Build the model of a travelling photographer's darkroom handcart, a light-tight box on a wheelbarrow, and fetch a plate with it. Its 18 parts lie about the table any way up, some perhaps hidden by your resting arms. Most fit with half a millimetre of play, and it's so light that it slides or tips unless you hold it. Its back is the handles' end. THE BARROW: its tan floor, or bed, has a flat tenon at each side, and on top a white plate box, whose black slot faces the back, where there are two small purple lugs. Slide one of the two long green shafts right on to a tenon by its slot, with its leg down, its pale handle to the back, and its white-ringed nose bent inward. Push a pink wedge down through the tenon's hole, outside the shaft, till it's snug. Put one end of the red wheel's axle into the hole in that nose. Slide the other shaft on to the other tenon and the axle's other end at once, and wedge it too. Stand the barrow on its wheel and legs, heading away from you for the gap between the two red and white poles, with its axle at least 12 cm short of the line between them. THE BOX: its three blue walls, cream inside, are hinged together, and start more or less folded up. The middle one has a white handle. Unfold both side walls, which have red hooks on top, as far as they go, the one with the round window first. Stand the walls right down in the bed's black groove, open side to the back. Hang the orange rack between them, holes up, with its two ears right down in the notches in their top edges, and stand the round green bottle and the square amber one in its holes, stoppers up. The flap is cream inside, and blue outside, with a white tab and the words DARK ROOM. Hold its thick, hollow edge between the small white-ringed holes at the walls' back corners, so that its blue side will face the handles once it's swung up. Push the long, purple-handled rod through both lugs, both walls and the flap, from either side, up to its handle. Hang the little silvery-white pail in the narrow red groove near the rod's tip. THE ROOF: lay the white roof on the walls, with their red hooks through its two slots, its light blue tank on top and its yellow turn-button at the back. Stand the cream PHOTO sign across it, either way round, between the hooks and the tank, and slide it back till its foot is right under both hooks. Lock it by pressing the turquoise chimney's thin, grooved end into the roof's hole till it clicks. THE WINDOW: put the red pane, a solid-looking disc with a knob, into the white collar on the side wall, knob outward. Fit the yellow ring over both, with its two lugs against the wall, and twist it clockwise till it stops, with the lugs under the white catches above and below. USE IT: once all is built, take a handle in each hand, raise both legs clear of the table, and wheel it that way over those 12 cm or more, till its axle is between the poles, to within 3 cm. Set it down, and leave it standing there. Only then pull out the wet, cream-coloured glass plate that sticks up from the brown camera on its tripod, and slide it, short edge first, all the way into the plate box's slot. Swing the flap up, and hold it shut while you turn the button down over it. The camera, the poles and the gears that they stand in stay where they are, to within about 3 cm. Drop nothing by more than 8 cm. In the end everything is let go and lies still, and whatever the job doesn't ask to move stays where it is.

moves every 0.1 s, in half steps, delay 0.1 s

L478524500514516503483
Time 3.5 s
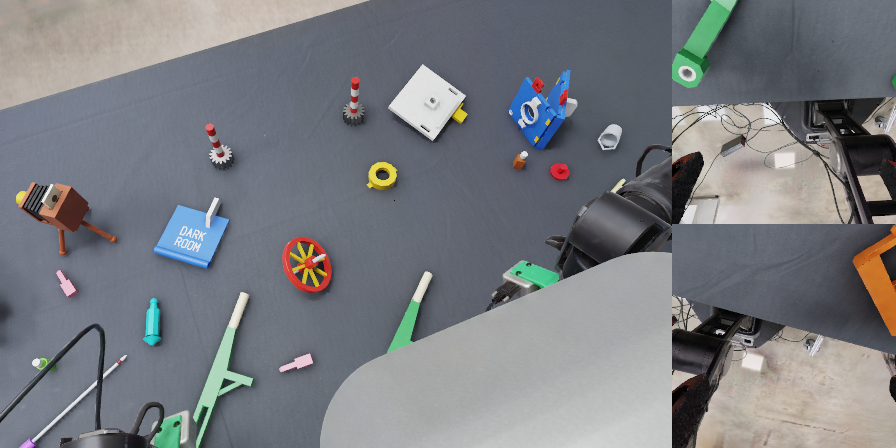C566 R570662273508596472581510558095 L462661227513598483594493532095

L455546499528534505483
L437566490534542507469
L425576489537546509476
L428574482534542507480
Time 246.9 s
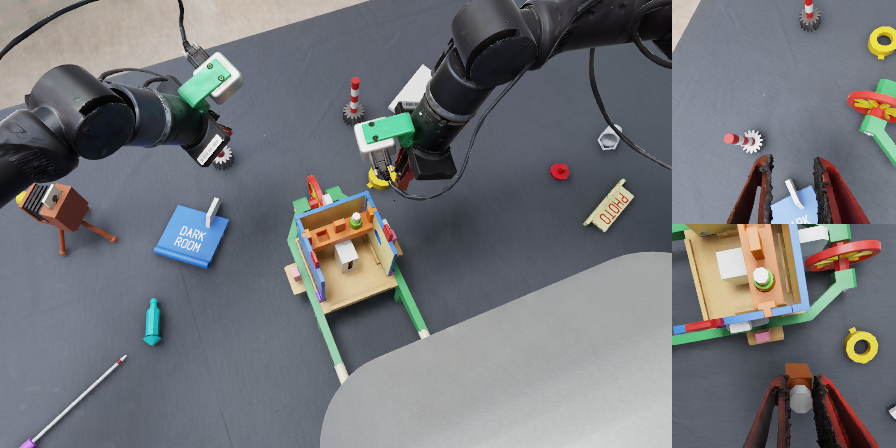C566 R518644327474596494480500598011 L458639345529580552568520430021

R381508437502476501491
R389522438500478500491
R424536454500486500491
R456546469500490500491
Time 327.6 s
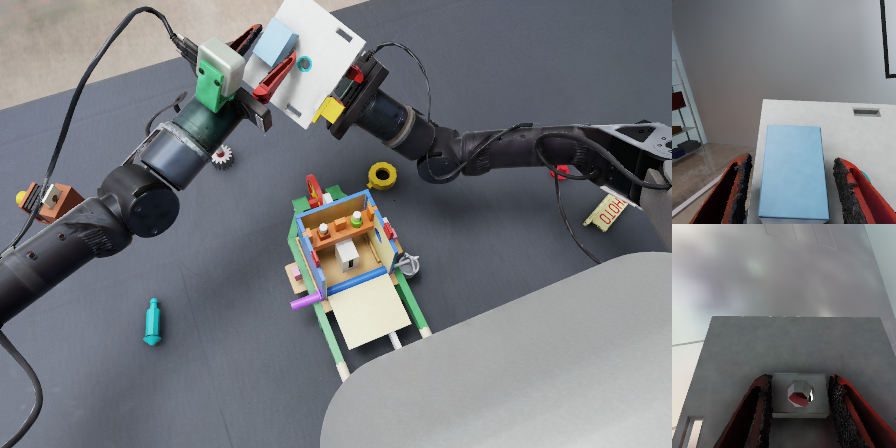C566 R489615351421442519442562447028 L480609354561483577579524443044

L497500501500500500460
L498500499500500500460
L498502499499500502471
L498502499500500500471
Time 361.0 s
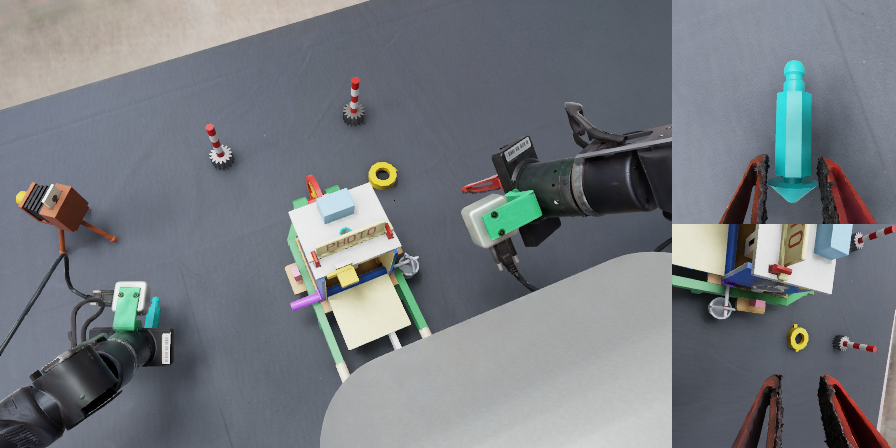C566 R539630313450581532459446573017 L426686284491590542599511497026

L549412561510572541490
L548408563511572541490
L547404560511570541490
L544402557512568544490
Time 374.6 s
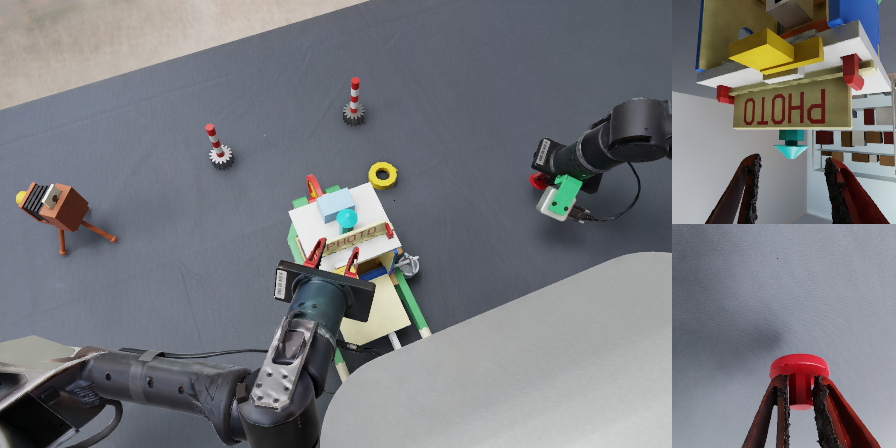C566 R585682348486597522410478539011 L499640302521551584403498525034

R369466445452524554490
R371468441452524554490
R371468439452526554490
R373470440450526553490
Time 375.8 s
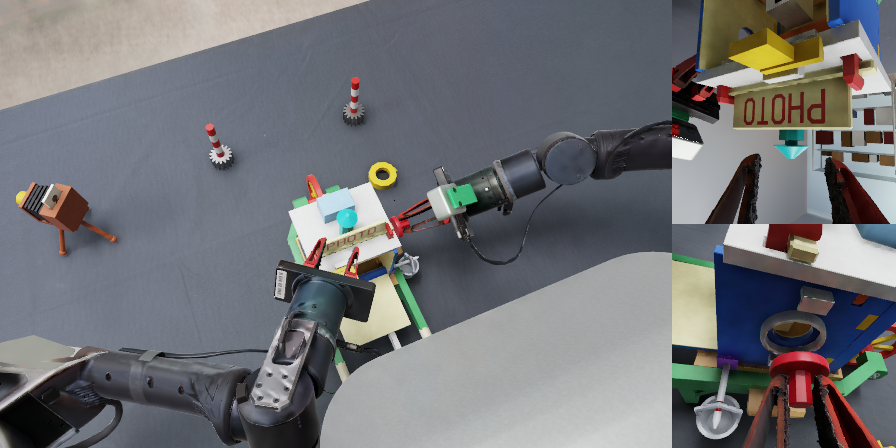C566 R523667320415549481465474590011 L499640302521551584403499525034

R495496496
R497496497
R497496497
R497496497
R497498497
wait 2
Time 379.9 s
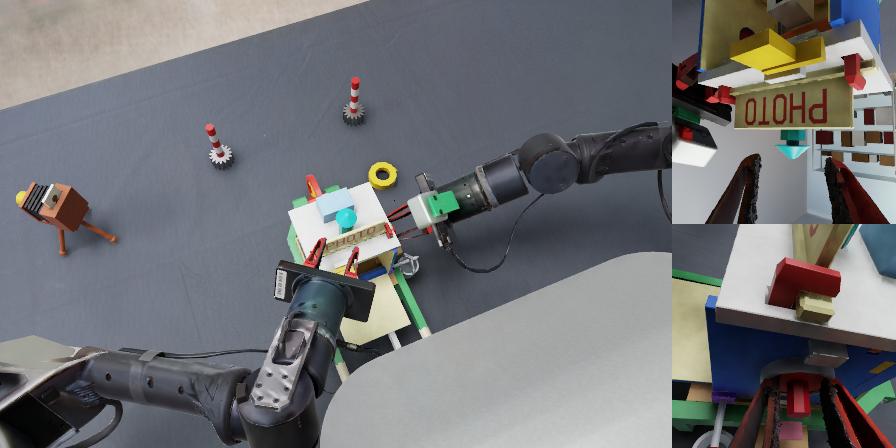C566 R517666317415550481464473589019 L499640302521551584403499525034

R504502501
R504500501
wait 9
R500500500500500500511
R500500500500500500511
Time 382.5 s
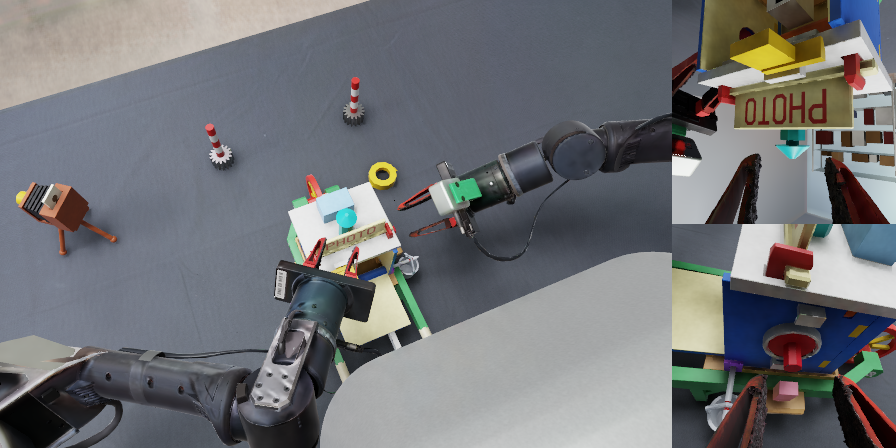C566 R526664322418554483466478591038 L499640302521551584403499525034

R491562613493526458532
R479566610493524458522
R478562603492522460516
R478558597492520462507
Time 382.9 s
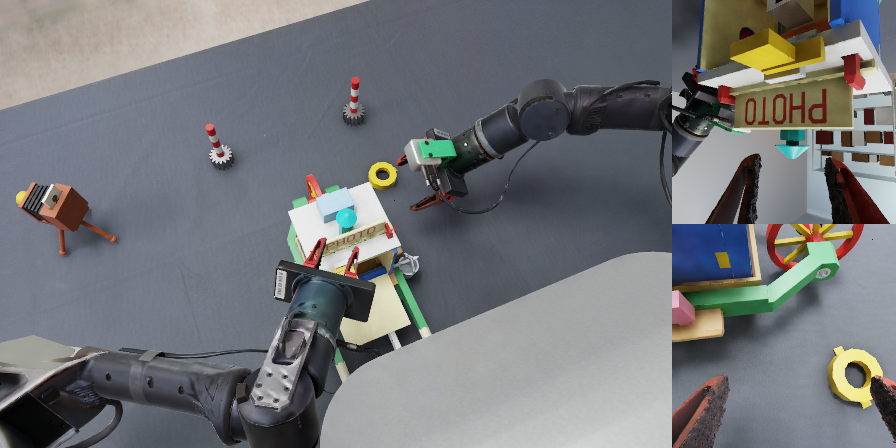C566 R528677344435576493481492598075 L499640302521551584403499525034

R477542573494514472500
R478528549497510481500
R485514522497506490500
R491504507
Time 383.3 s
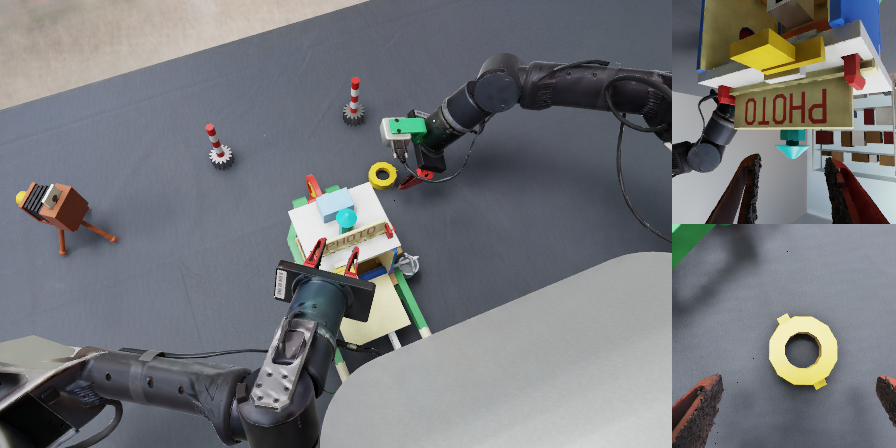C566 R526685357449586496490499599080 L499640302521551584403499525034

hold
hold
hold
R489520500
R477542497
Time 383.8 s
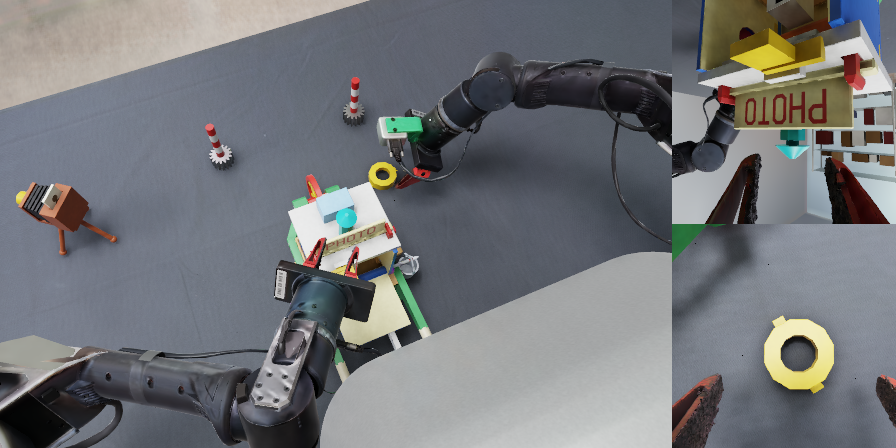C566 R525686358450586496490499600080 L499640302521551584403499525034

R471550492500498500491
R470552488497496501491
R479534494497498501492
R484522496
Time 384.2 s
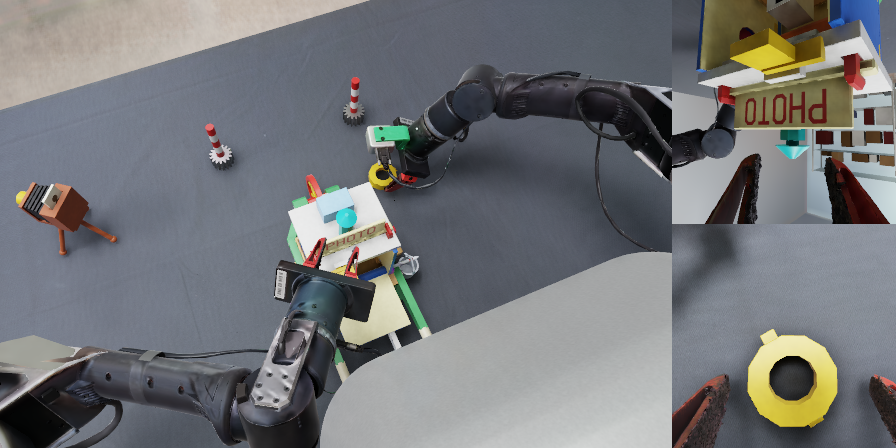C566 R521693359450587497490498599072 L499640302521551584403499525034

R491510496
R495506496
R499504497500500500460
R499504497500500500460
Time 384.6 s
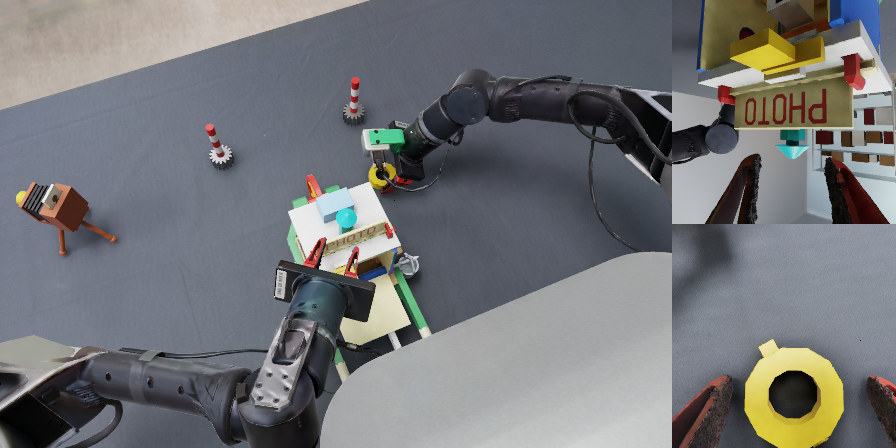C566 R519695359450587496490499600069 L499640302521551584403499525034

R500504496500498500460
R500504496500500500460
R499502497500500500460
R499504497500500500460
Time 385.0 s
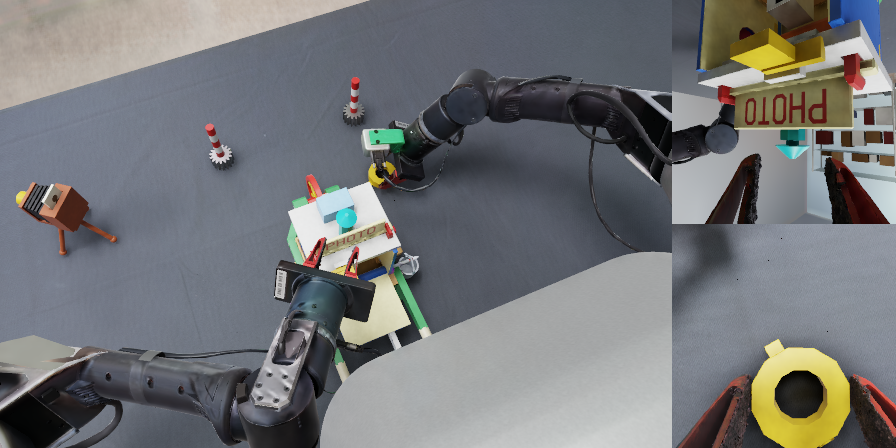C566 R519695359450587496490499600050 L499640302521551584403499525034

hold
R499502497
R501502498
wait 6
R501478496
R502452494
R502428486485514500490
R509418489471530497490
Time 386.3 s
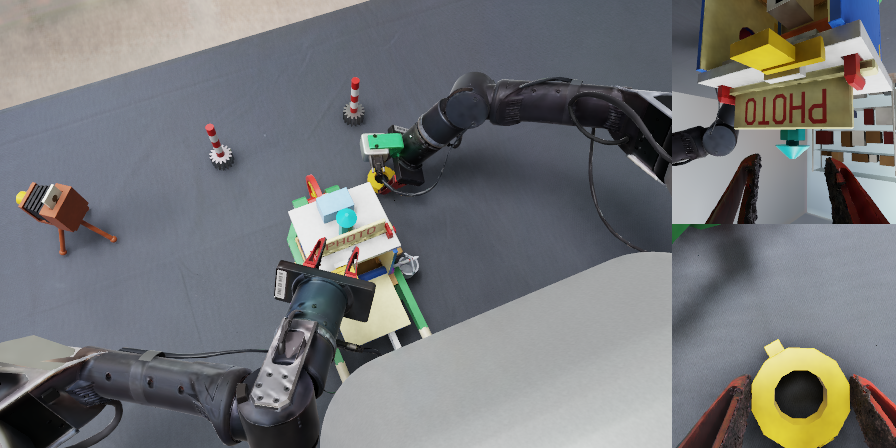C566 R519693355451587494492502600050 L499640302521551584403499525034

R509422484457544494490
R508432475447552492490
R508442469445554493490
R510444470445556493490
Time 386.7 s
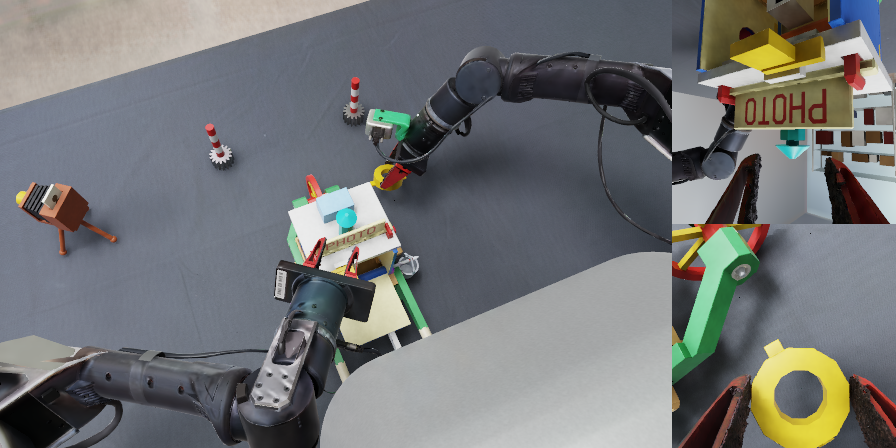C566 R521681349452586481526535590050 L499640302521551584403499525034

R512448470443558492490
R512452470443556492490
R513458468443556492490
R513464467443558492490
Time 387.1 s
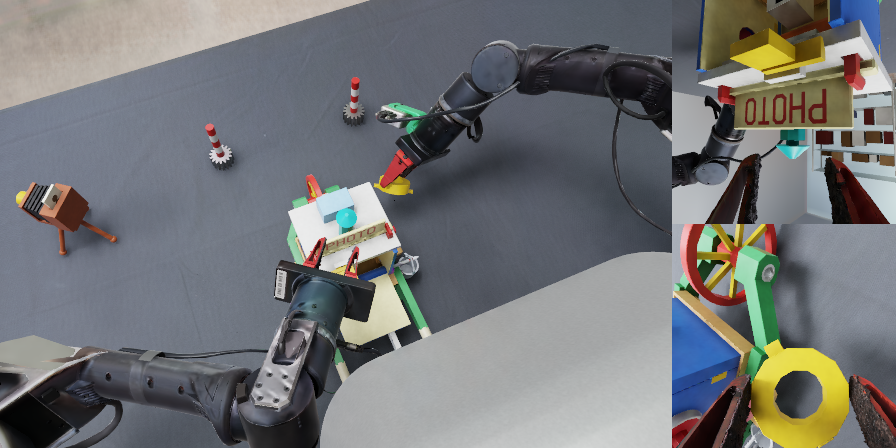C566 R522674341447578467561562549050 L499640302521551584403499525034

R513470467441558491490
R513472467443558492490
R513478467443558492490
R515478467442558494490
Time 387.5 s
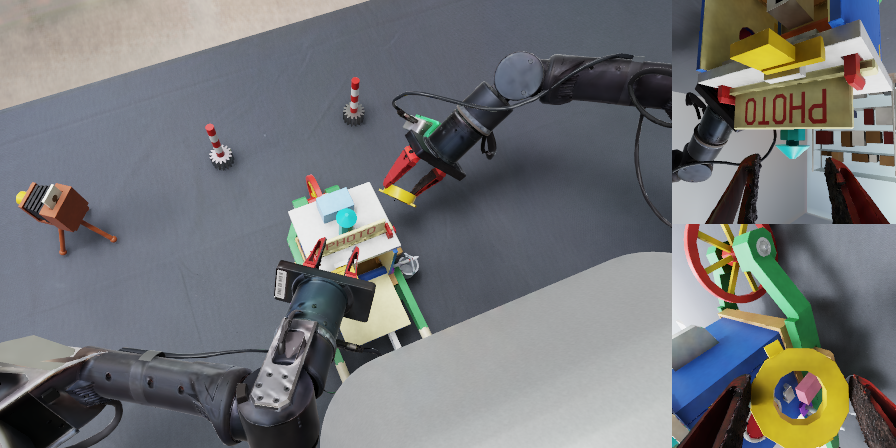C566 R523669335438569462575567498050 L499640302521551584403499525034

R517482468440558493490
R518484466441558491490
R515490467443558492490
R515494467445556493490
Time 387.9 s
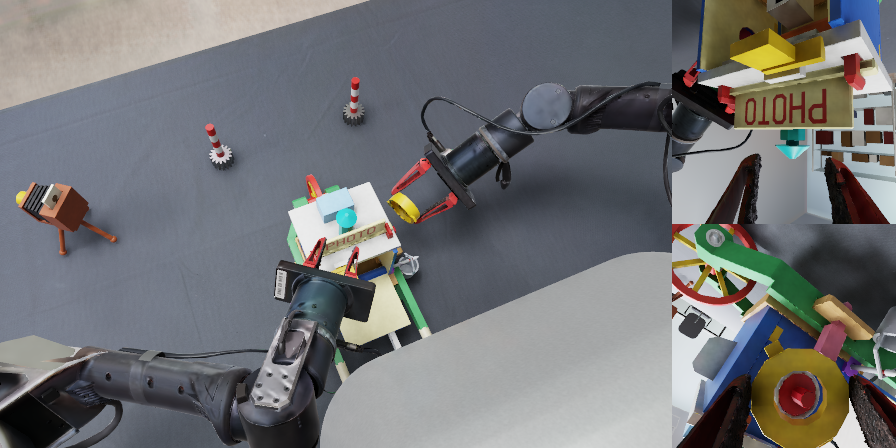C566 R525667327426557464565548441050 L499640302521551584403499525034

R510498470453546494490
R500498472464536494490
R488496482482520497490
R483492489
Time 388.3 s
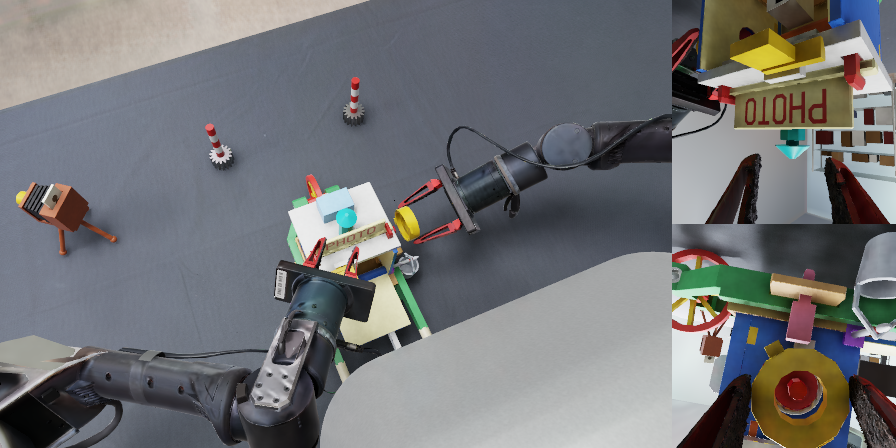C566 R526668321418550473540517410050 L499640302521551584403499525034

R486490498
R492488499
R496488500
R497490503
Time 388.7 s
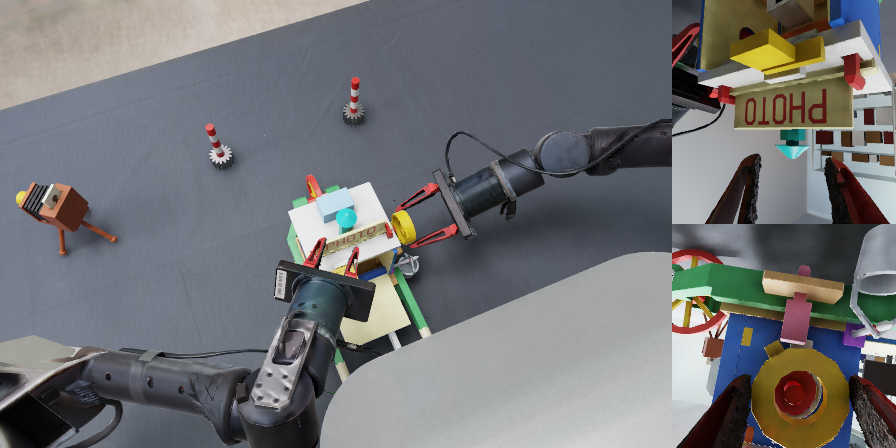C566 R524668319417550475538516409050 L499640302521551584403499525034

R497490503
R497490503
R497492503
R497494501
hold
R495494502
R491490507503500503490
R484490502
R482494497
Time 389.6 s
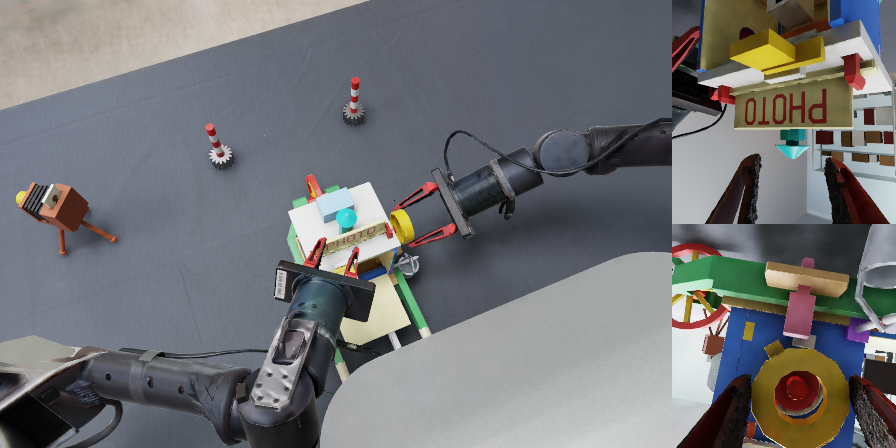C566 R523667319417549475537516409049 L499640302521551584403499525034

R481498493
R483498493
R487498495
R489498496
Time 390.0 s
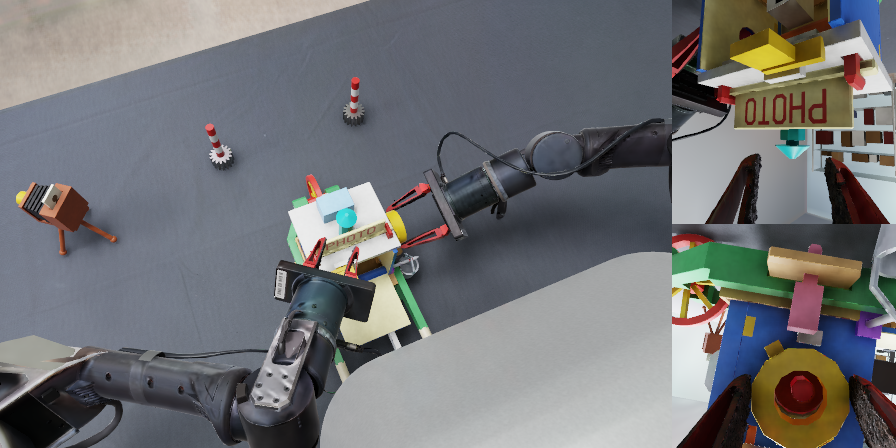C566 R520666319416549475537517409049 L499640302521551584403499525034

R494498500
R496498499
hold
hold
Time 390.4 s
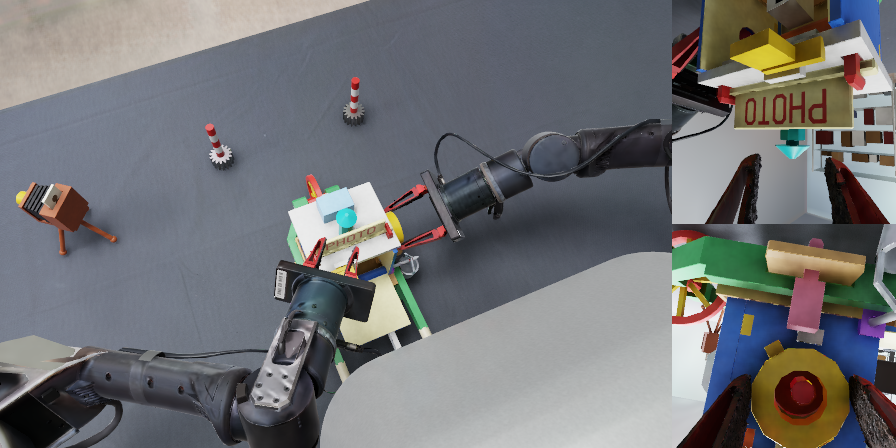C566 R519666318416549475537517409049 L499640302521551584403499525034

R501500503501498498490
R501504503
R501504503
hold
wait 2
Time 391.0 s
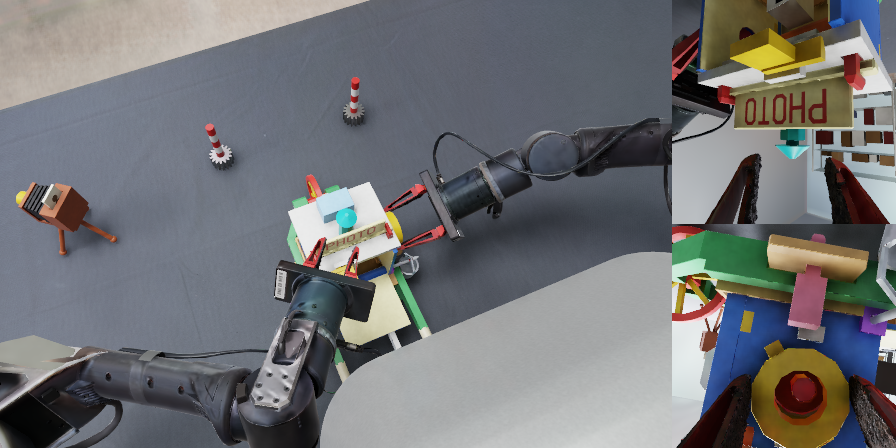C566 R519666318417549474538517409049 L499640302521551584403499525034

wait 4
R501504498
R501506496499500497490
R501504498
hold
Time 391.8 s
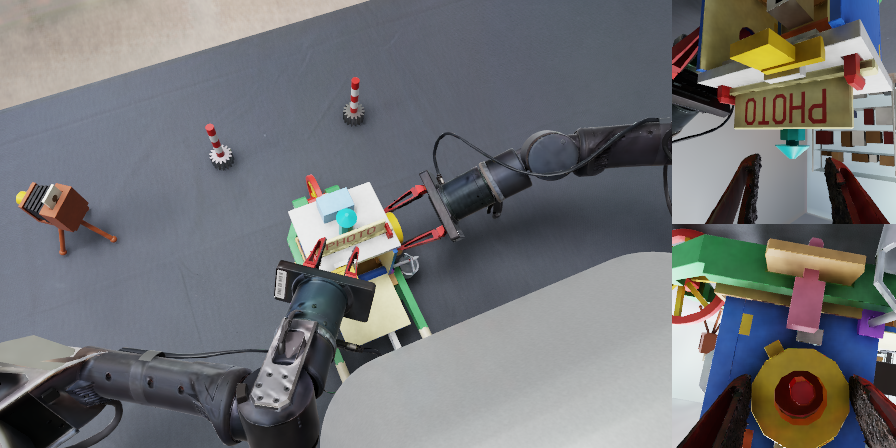C566 R519667318417550474539517409049 L499640302521551584403499525034

hold
hold
hold
hold
R501500498
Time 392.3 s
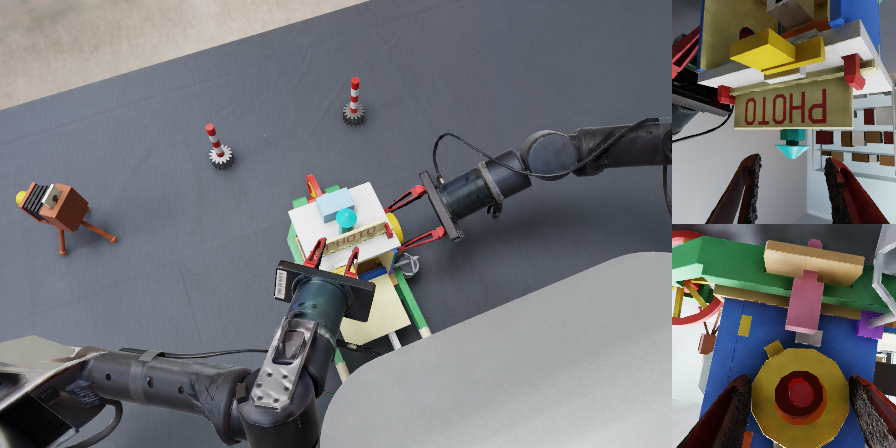C566 R519667318417550474539517409049 L499640302521551584403499525034

R499502497
R496500499
R493498497
R489498496
R487498495
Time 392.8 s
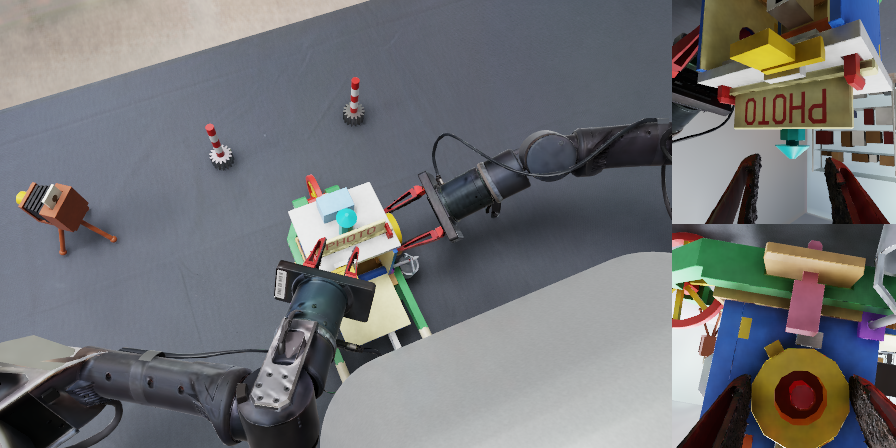C566 R519667318418550474538516409049 L499640302521551584403499525034

R489500496
R488498493
R487498495
R489498496
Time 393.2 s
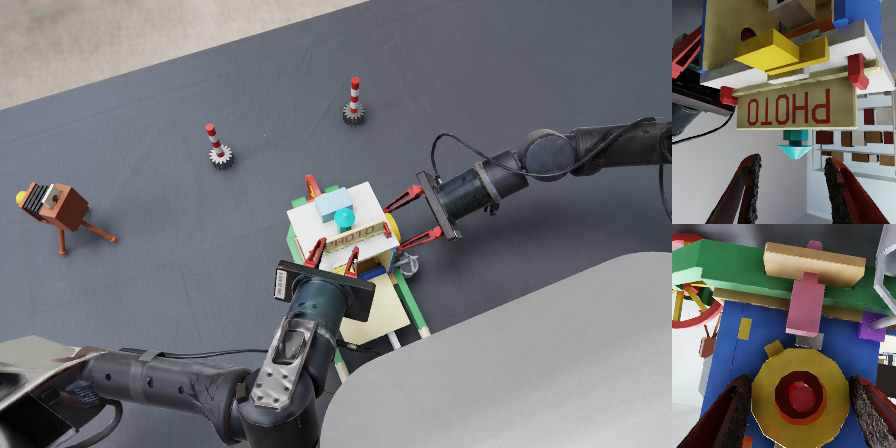C566 R518667318418551475538516409049 L499640302521551584403499525034

R489498496
R489498496
R489498496
R490498494
R490496494
R489498496
R490498494
R492498493
R501498498
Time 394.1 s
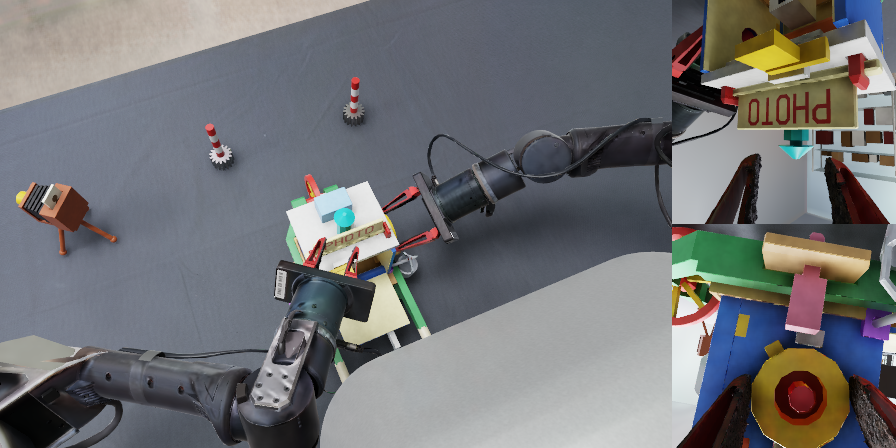C566 R517667317418551474539517409049 L499640302521551584403499525034

R504496500
R504496500
R504496500
R504498500
R504498500
R504498500
R506498500
R503498499
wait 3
R500500500491500496490
R499500502481498493490
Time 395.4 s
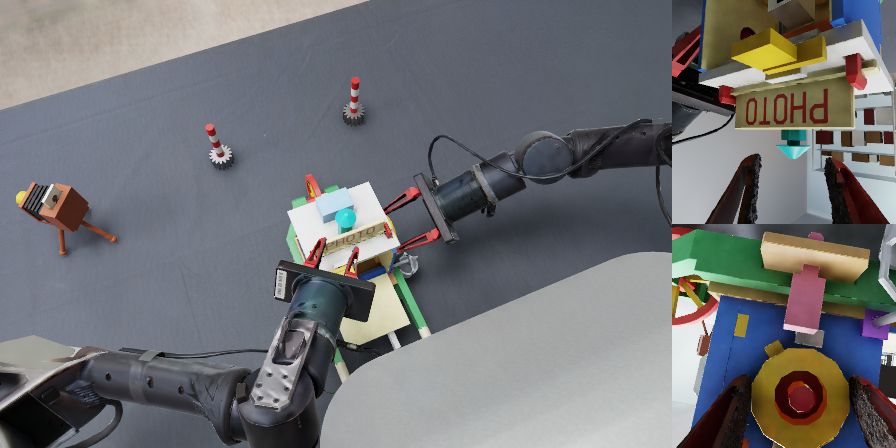C566 R517667317418551474539517409049 L499640302521551584403499525034

R499502504472498489490
R494502504470500488490
R495500502471500486490
R497500503469500485490
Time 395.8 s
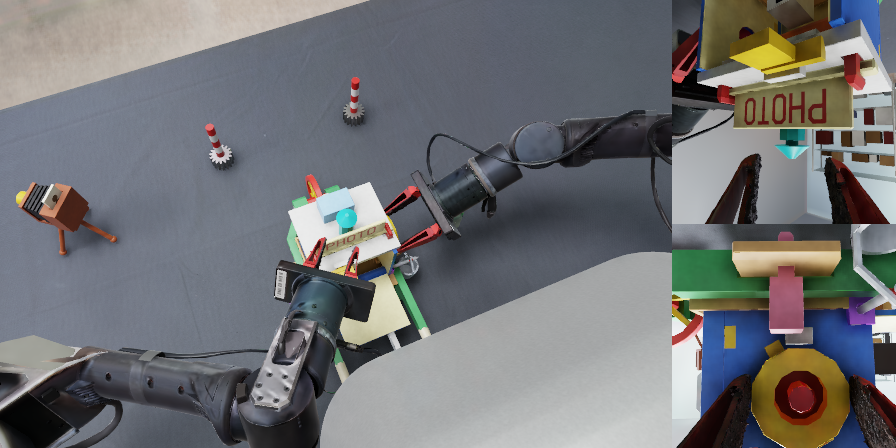C566 R517667317421550464538495408049 L499640302521551584403499525034

R497500503468498487490
R497500503468498487490
R497500503469500485490
R497500503469500485490
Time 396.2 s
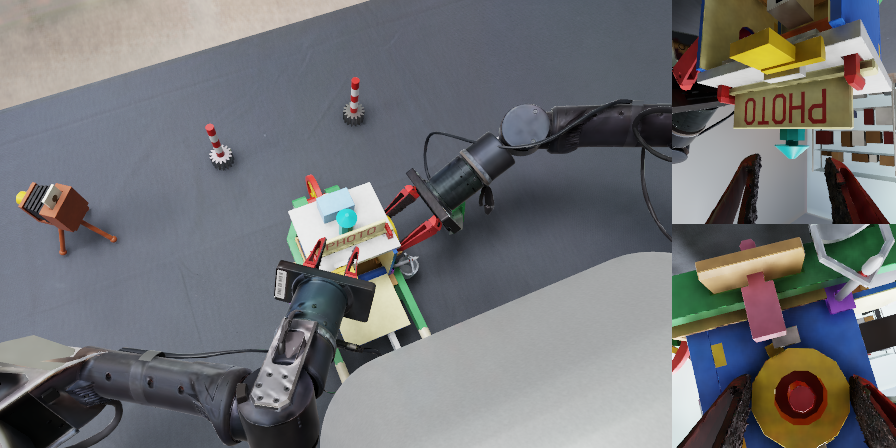C566 R518667317426548453537470412049 L499640302521551584403499525034

R497500501470498488490
R496500499472498489490
R498502499478500491490
R498504499483500493490
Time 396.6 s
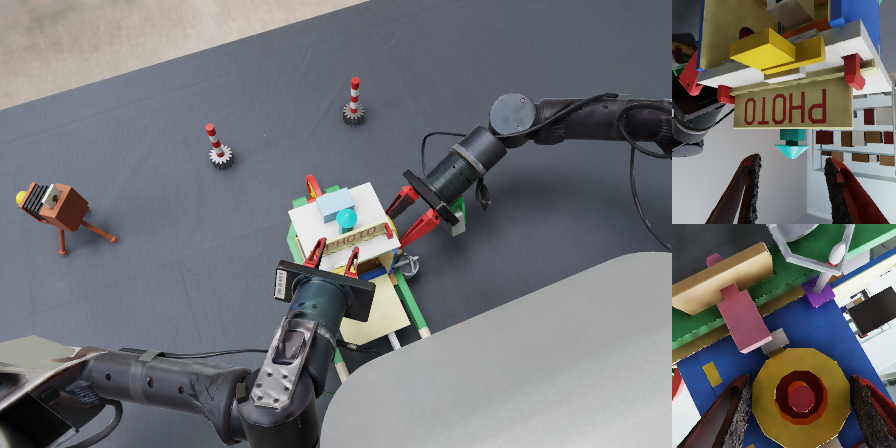C566 R518667317430544444534452419049 L499640302521551584403499525034

R498504499491500496490
R497500497494500498490
hold
hold
